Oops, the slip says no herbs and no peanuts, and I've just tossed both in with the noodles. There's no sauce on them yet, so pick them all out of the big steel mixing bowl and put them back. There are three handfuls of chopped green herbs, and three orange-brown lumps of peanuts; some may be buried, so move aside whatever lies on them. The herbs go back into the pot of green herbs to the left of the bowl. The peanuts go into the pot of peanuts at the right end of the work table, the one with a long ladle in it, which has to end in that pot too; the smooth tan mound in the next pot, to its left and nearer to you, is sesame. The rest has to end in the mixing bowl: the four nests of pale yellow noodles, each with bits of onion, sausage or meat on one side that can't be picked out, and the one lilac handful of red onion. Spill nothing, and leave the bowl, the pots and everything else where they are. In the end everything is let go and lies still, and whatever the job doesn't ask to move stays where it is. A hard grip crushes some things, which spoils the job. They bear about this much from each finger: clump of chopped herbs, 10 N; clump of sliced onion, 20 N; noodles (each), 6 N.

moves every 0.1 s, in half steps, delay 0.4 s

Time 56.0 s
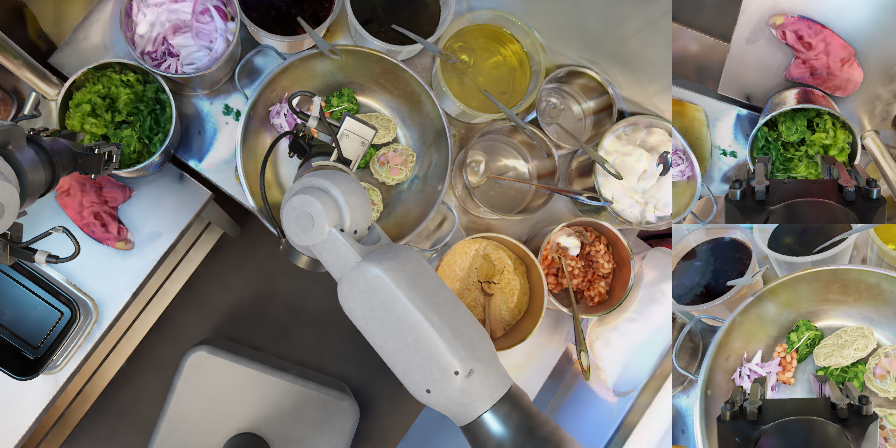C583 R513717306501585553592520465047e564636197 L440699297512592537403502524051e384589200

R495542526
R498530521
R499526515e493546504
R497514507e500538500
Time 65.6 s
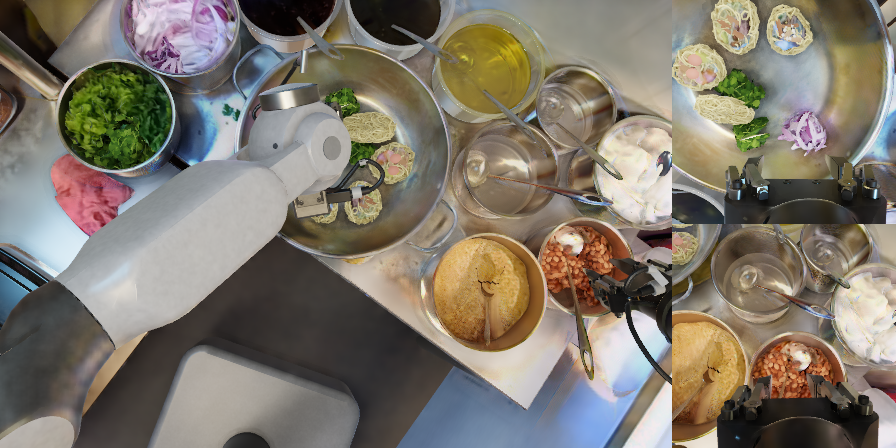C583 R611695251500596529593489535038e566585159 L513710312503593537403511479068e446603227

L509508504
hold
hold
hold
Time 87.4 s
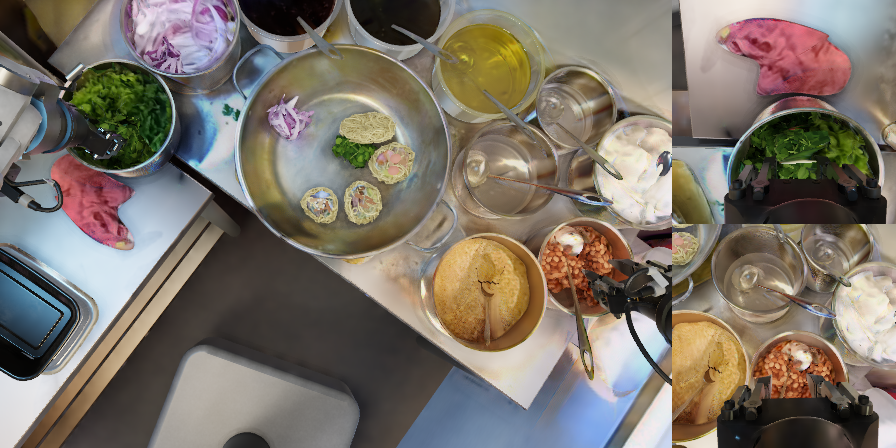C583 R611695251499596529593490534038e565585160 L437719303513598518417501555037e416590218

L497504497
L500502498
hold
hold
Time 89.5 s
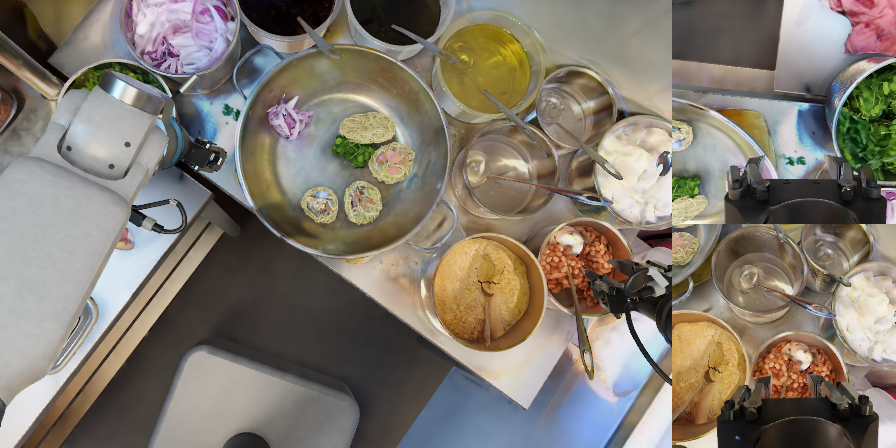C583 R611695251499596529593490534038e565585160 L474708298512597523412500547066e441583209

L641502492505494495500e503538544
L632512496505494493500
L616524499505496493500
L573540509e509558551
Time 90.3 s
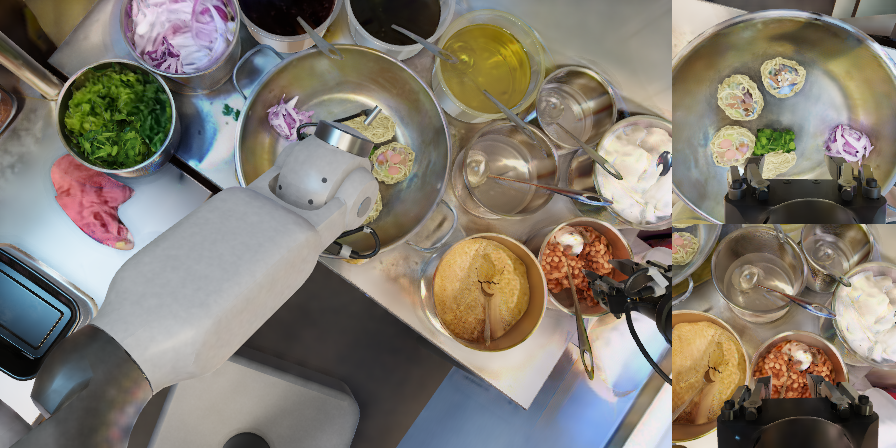C583 R611695251499596529593490534038e565585160 L524713296513594531408499539066e452596220

L503498503
hold
hold
L506526509502498498500
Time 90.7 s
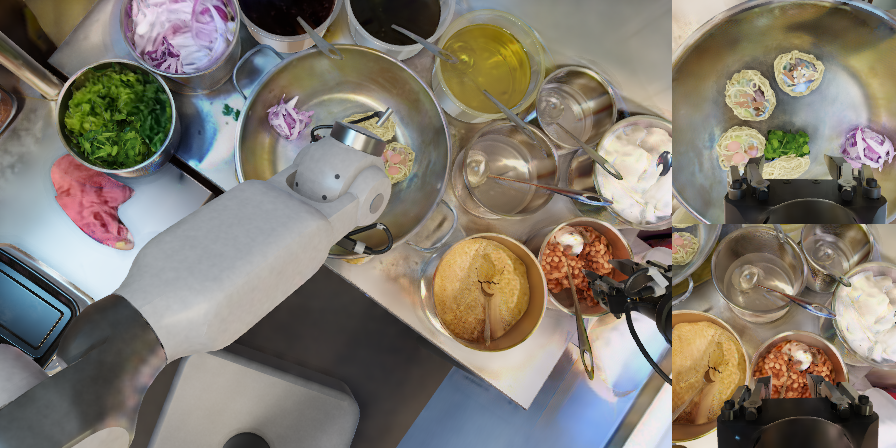C583 R611695251499596529593490534038e565585160 L526717297513594530407501538066e452602225

L512554516
L509570514500500500500e496558540
L510568516e489564543
L513556514
L511548512
L506534511e489542523
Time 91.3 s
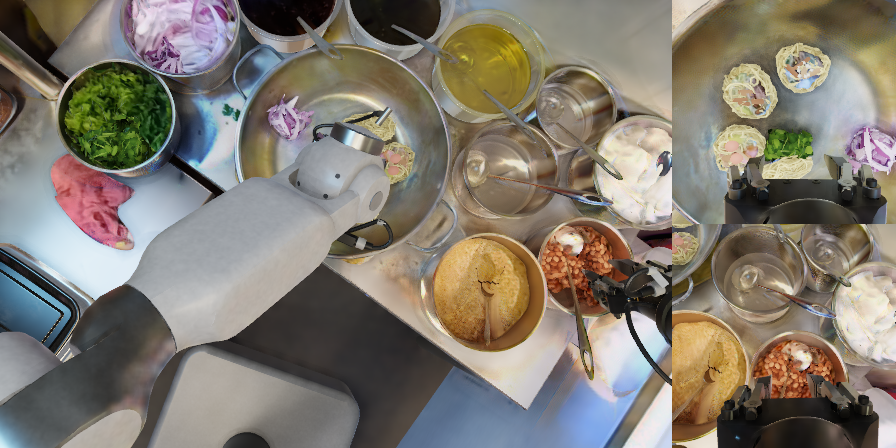C583 R611695251499596529593490534038e565585160 L527724300514594532407501537066e453606227

L504528507e479542525
L507516503
L506506499
hold
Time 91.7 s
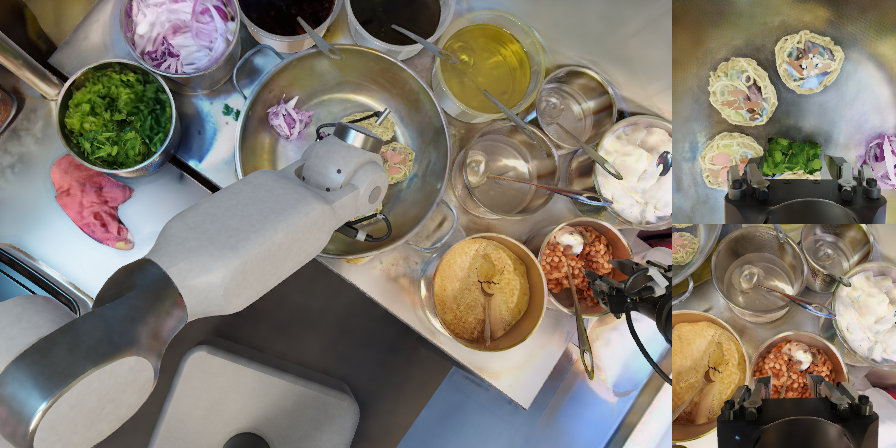C583 R611695251499596529593490534038e565585160 L529734303514594532407501537066e452616233

hold
hold
L502500500500500498495
L502500500500500498495
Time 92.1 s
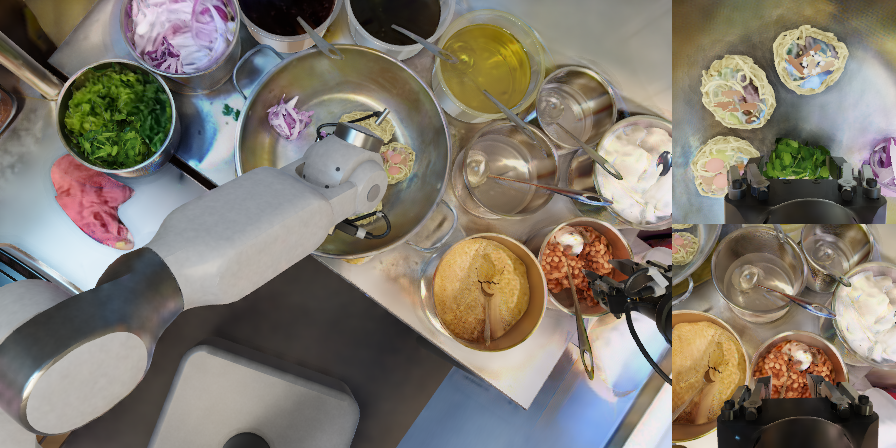C583 R611695251499596529593490534038e565585160 L529737303514594532407501537066e450620236

L500500500500500500495
L498502500500500500495
L498502500500500500495
L500502498500500500495
L500502498500500500495
L498500498500500500495
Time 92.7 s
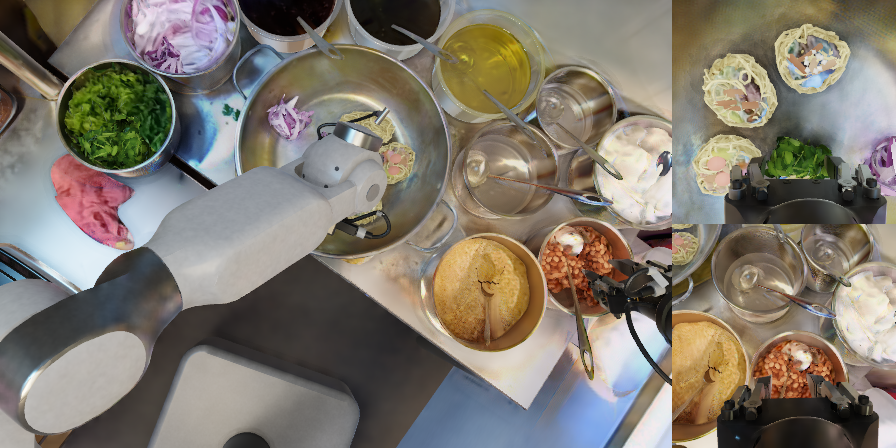C583 R611695251499596529593490534038e565585160 L529737304515594532407502537061e450620236

L500500498500500500508
L500500500
hold
hold
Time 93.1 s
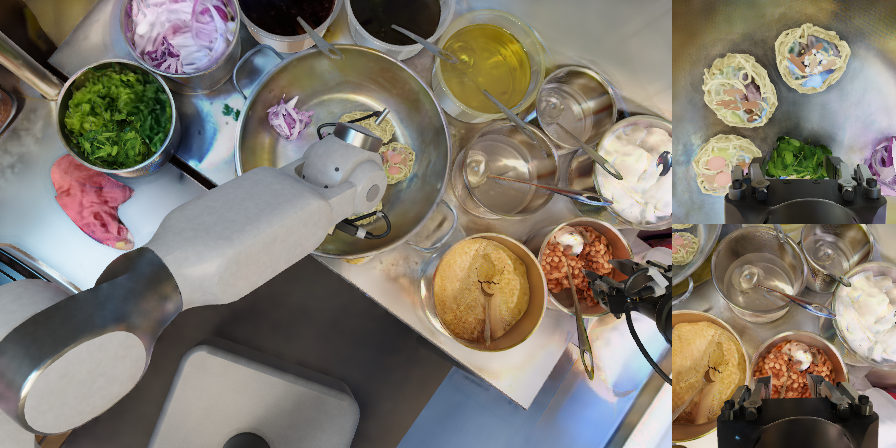C583 R611695251499596529593490534038e565585160 L530737303515594532407502537060e450620236

hold
L500498500
L500496500e478516513
L500494498e473520516
L503496493
L503494495
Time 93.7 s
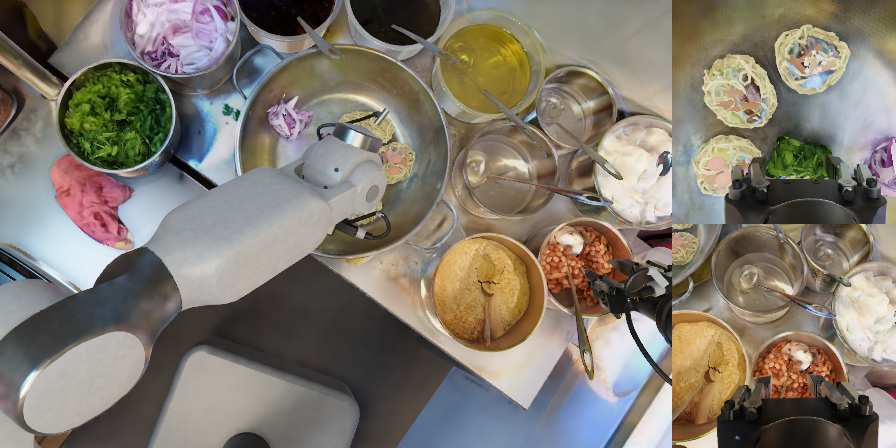C583 R611695251499596529593490534038e565585160 L529737303515594532407502537060e449621236

L500496498
L500496500e489508506
L500496502e489508506
hold
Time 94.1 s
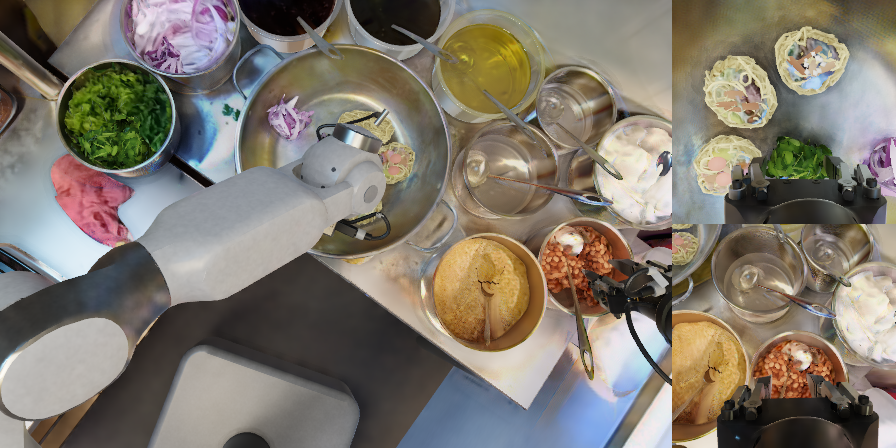C583 R611695251499596529593490534038e565585160 L529736303515594532407502537060e446623238

hold
hold
hold
hold
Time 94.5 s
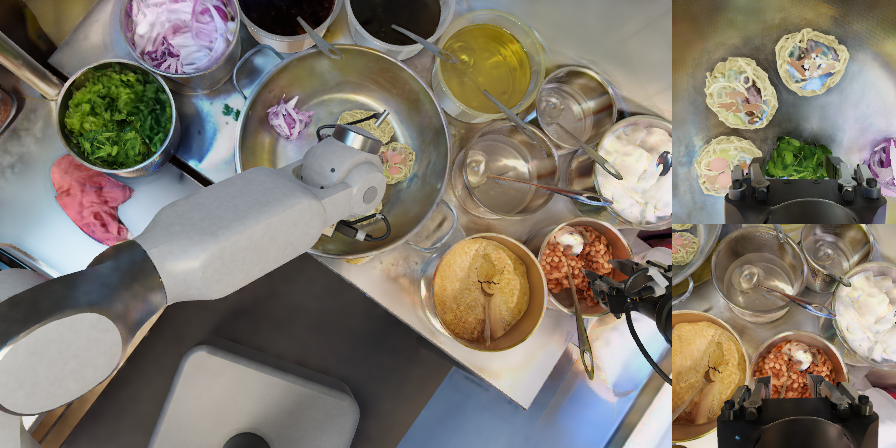C583 R611695251499596529593490534038e565585160 L529736303515594532407502537060e445624238

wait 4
L497500497
L497498495
L496494489
L497490486e475506507
L496482482e471504506
L497478478
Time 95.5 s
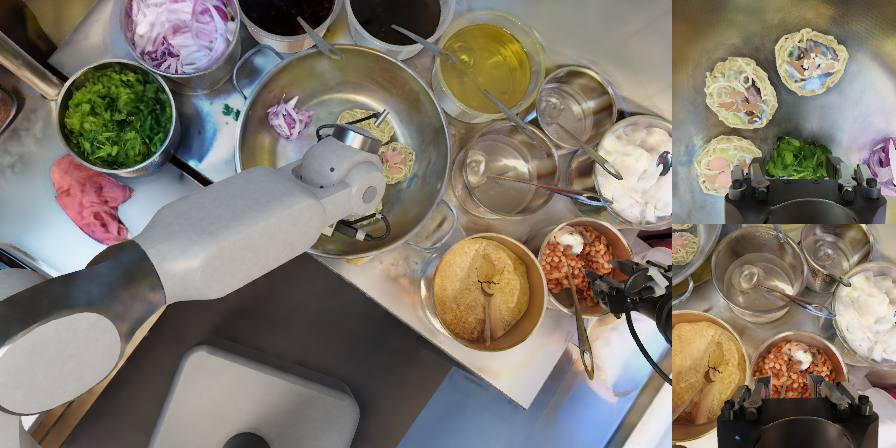C583 R611695251499596529593490534038e565585160 L529736302514594532407502537060e444624239

L497464478
L496452482
L497442486
L497438486e478476493
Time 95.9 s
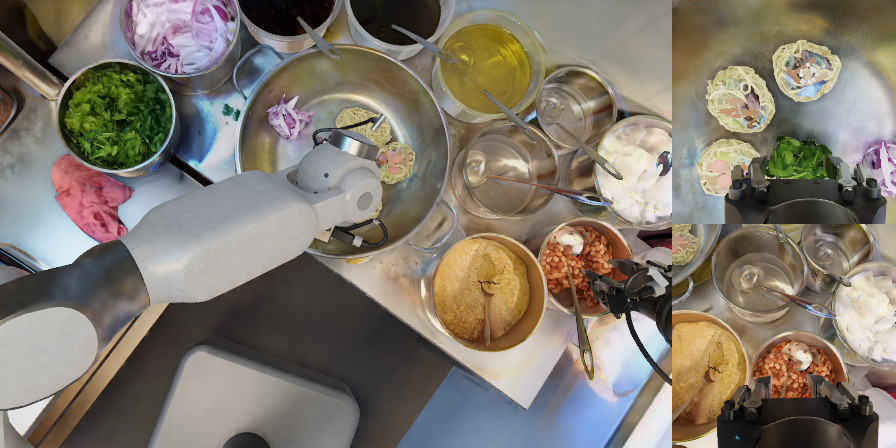C583 R611695251499596529593490534038e565585160 L527733300514594532407502537060e440622239

L501462494e483490498
L505488495
L501502496
L501502496
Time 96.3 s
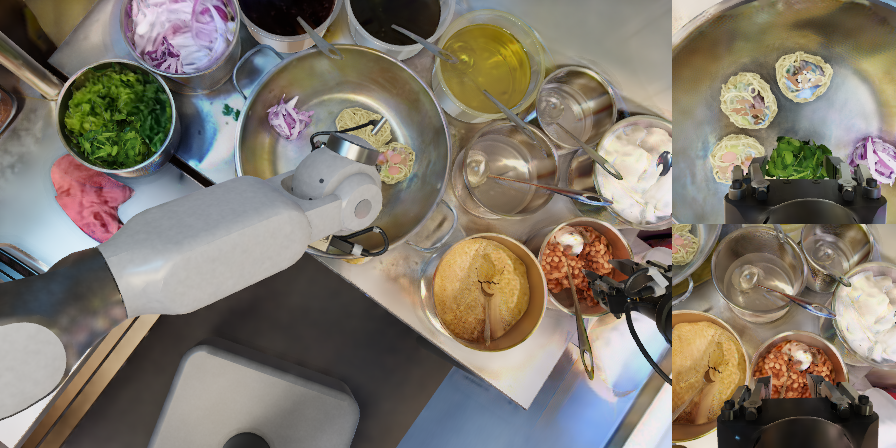C583 R611695251499596529593490534038e565585160 L526723297514594532407502537060e437618238

L501502496
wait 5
L498476498
L497452497
L478426501
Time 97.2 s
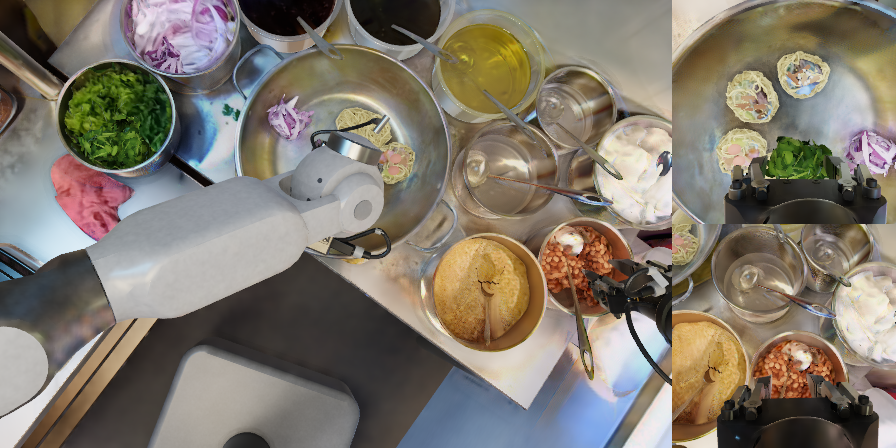C583 R611695251499596529593490534038e565585160 L526720296515594532407502537060e435616237

L454418504500502500500
L414438517
L387462527500500498500
L368486531498500500500
L366496531496500501500e407488477
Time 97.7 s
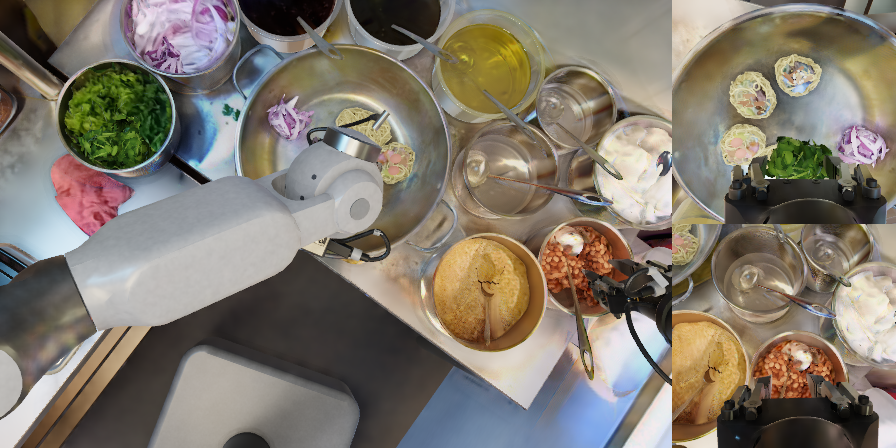C583 R611695251499596529593490534038e565585160 L522709296514594531407502538060e428612235

L367500529e414488472
L362500532498500500500
L365500527
L356498527498500502500e537394426
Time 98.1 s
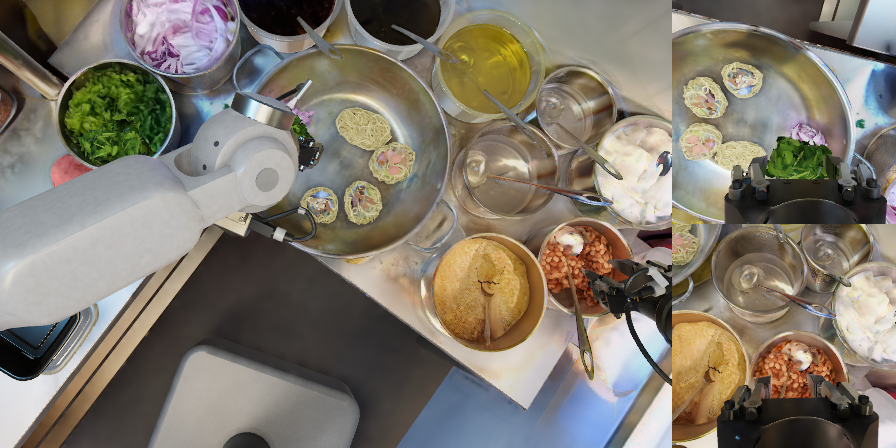C583 R611695251499596529593490534038e565585160 L501704300515594530408503538060e413608232

L346496527499500506500e541414436
L336496527500498508500
L352500524
L369502518e472496486
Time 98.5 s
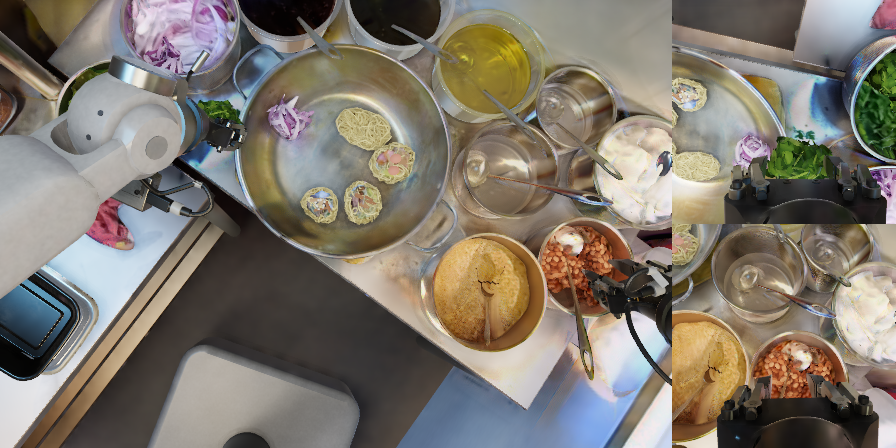C583 R611695251499596529593490534038e565585160 L474704305519595526409507541060e403599222

L393518515498498500500e487500495
L405530516
L439546509
L466556503e525508519
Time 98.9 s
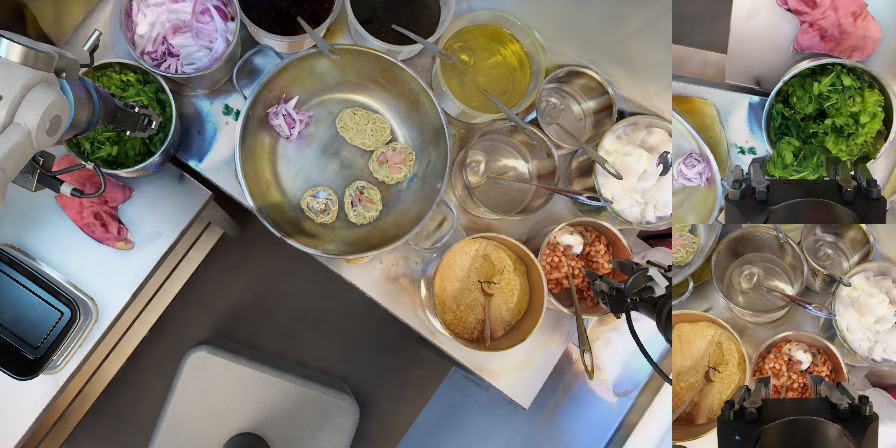C583 R611695251499596529593490534038e565585160 L445705309516595525409504541060e403591215

L488548501e547500520
L487540497
L494520499
L498508498e513500503
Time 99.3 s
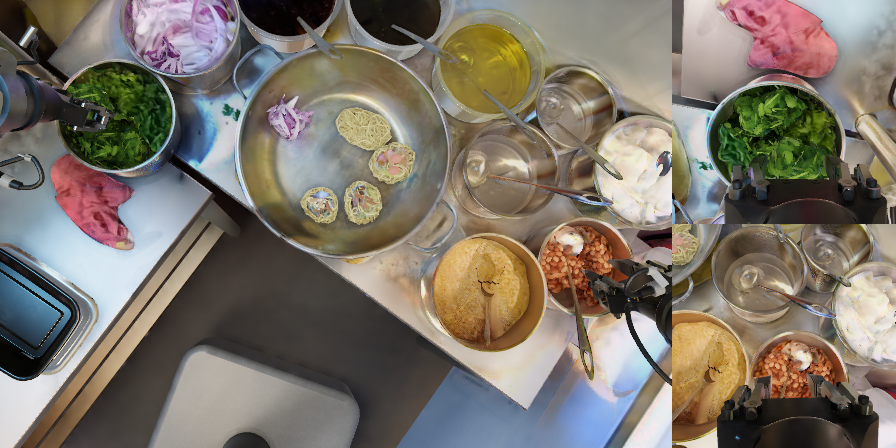C583 R611695251499596529593490534038e565585160 L433711312516595526409504540060e400592216

L497506497e511498504
L495504497
L497504497
L498504498
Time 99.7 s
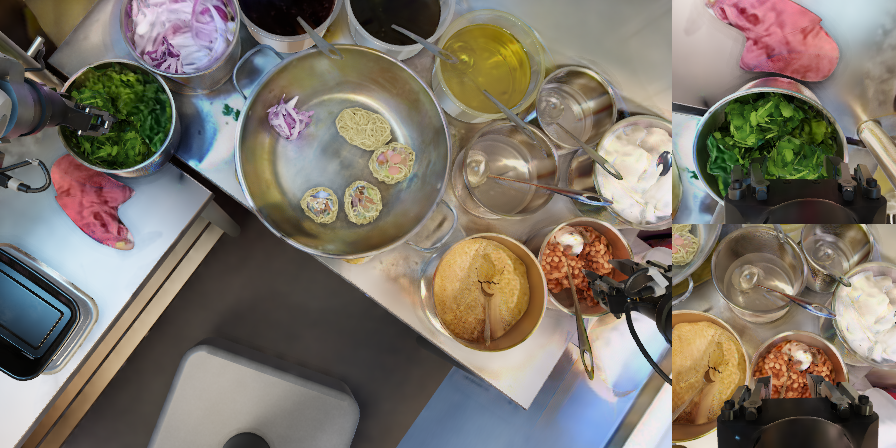C583 R611695251499596529593490534038e565585160 L432717312516595526409504540060e406593218

hold
hold
hold
hold
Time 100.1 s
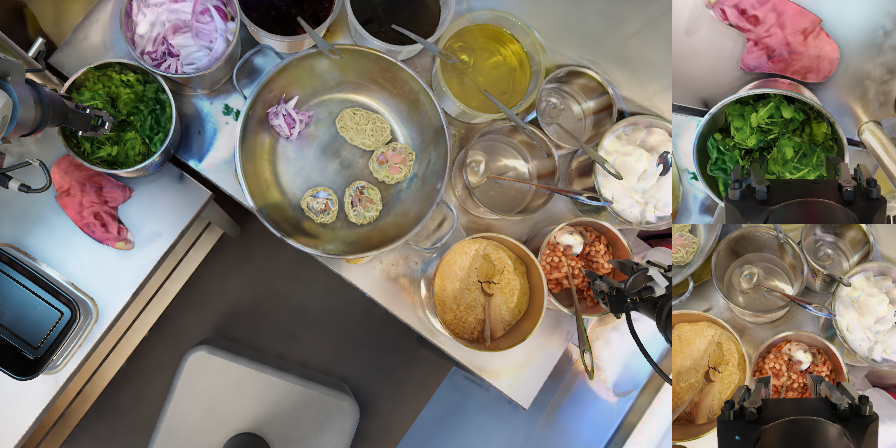C583 R611695251499596529593490534038e565585160 L432717312515595526409504540060e407593218

hold
hold
L502498502500500500514
L504498499500500498511
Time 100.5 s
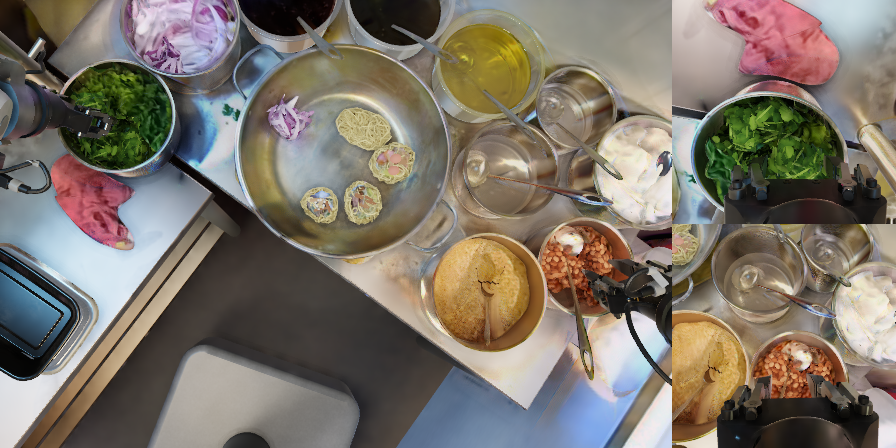C583 R611695251499596529593490534038e565585160 L431718311515596525409504540060e407593219

L502498500500500498507
Le518496500
L495470495e525478484
L489442488
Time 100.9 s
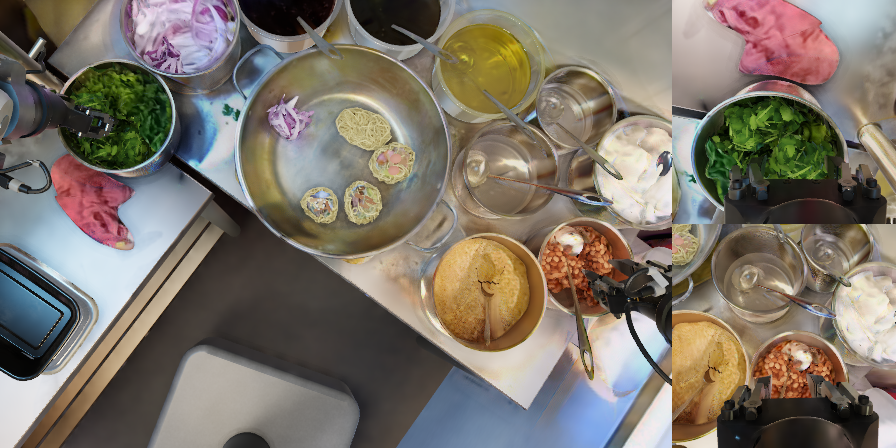C583 R611695251499596529593490534038e565585160 L431718311515596525409504540066e407592219

L489414486508500500500
L491402486514500499500e522440432
L496408489514498499500e535444435
L492422491513498501500
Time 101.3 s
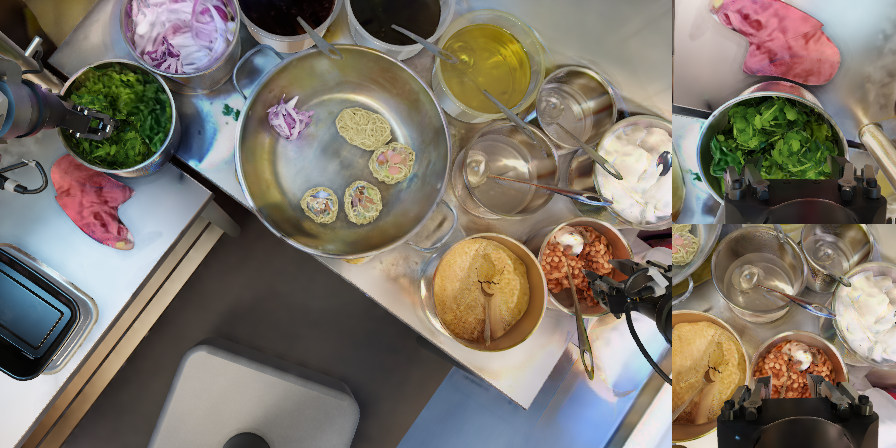C583 R611695251499596529593490534038e565585160 L431712310516596525409505540071e410589215

L495458495508498500500
L498486498
hold
hold
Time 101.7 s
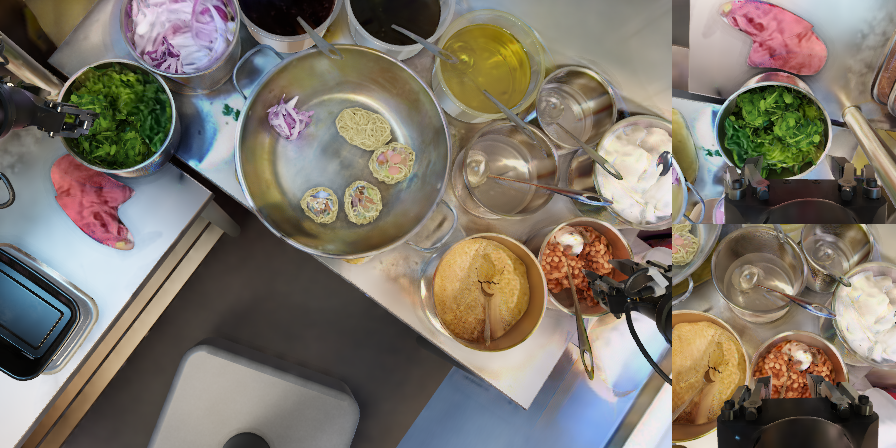C583 R611695251499596529593490534038e565585160 L430695308516593533408501540071e413580205

hold
hold
hold
hold
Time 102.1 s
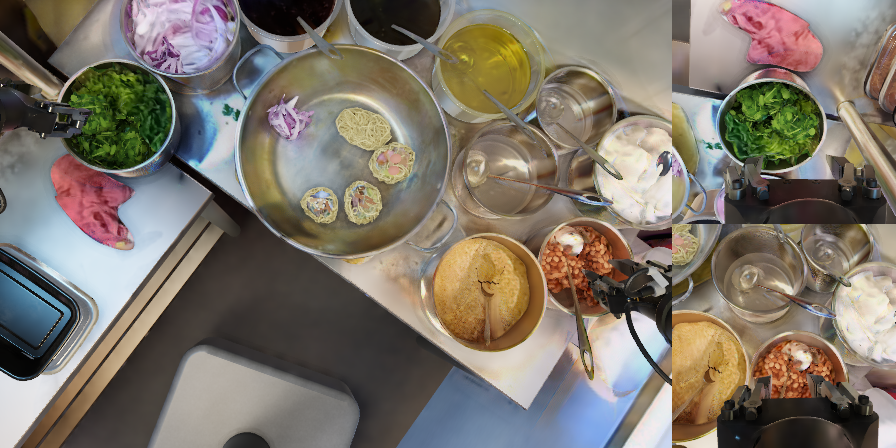C583 R611695251499596529593490534038e565585160 L429693308515592535408500540071e413578202

hold
hold
hold
hold
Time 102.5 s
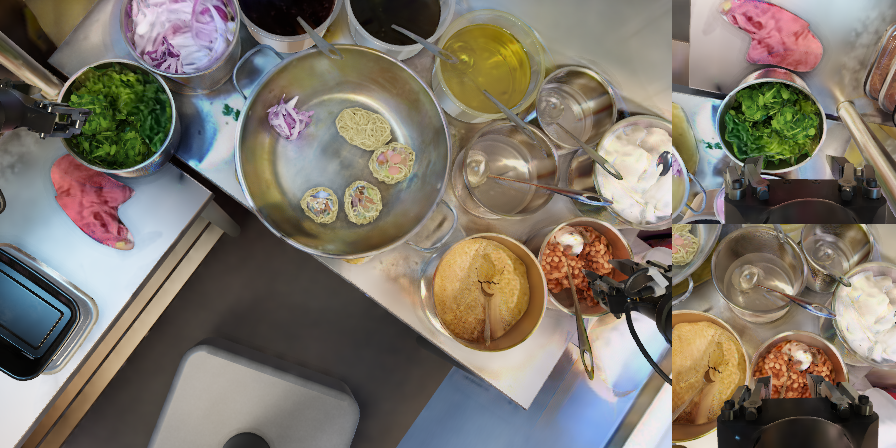C583 R611695251499596529593490534038e565585160 L429693308515592535408500540071e413578202

hold
hold
hold
hold
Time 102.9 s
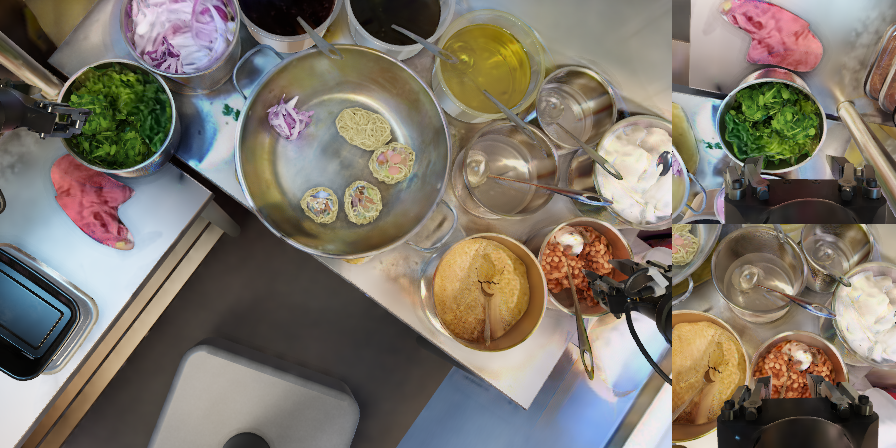C583 R611695251499596529593490534038e565585160 L429693308515592535408500540071e413578202

hold
hold
hold
hold
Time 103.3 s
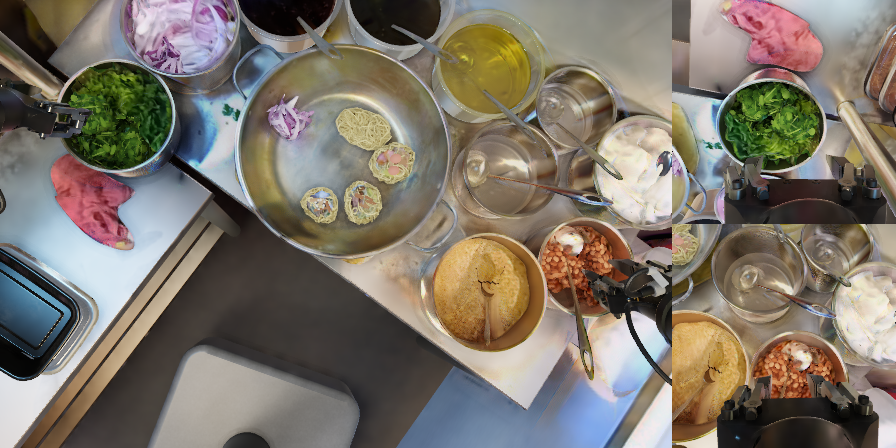C583 R611695251499596529593490534038e565585160 L429693308515592535408500540071e413578202

done
